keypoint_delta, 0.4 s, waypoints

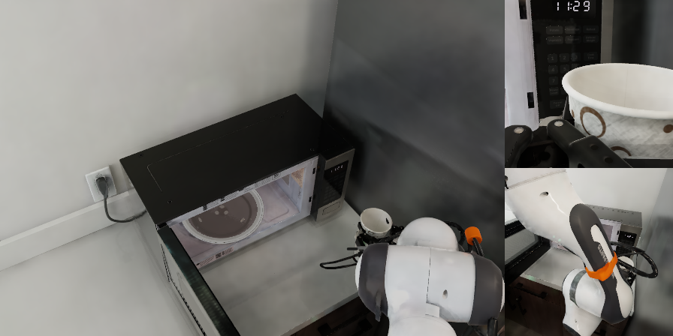R 336 1077 840, -27 -3 96, 96 1 27, 77. Camera 1253, 0 71 70, 100 0 0

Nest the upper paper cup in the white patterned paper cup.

R502534504497496498497495500
